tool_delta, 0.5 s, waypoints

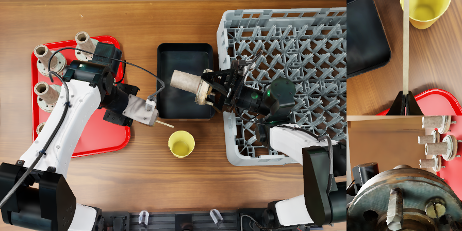R 83 695 301, -94 2 33, 1 100 -3, 93. L -91 749 238, 42 91 -4, -34 12 -93, 4. Camera 909, 0 95 30, 100 0 0

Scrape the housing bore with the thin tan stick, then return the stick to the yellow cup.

R500500500500500500459 L463443442514499504496
